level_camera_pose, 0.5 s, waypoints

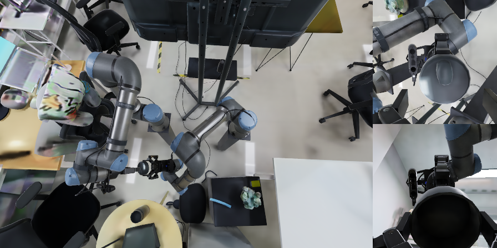R -302 999 30, -61 -78 -12, -4 -12 99, 80. L -338 953 24, 61 78 12, -79 61 4, 88. Camera 2055, -5 96 29, 100 5 0
R424750258439422488496488599080 L416738256561578512421561504088

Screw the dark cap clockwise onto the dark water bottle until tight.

R424750258439421488496488599055 L424750257561578512421561504087
